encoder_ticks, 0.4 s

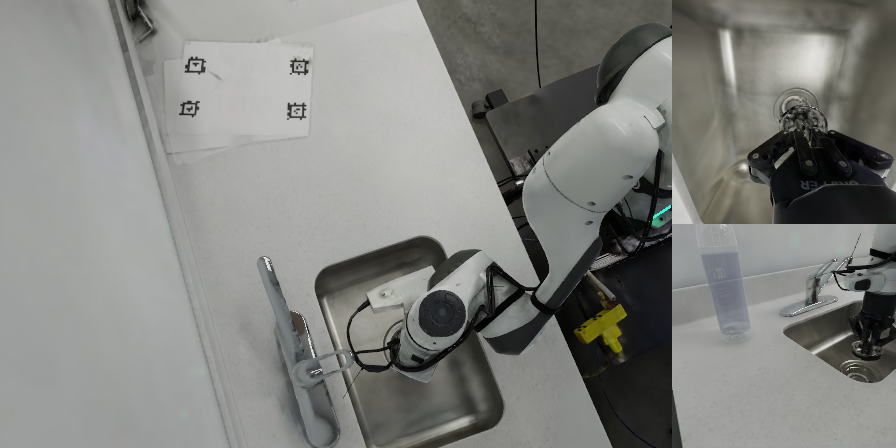R joints -4 30 15 -120 -13 148 -69, 565 120 -65, -1 1 -100, -100 0 1, 13. Camera 762 191 1193, -11 -27 -96, -93 38 0
2008,2386,2217,681,1901,3737,1259,13

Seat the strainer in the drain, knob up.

2042,2497,2175,712,1858,3823,1289,0
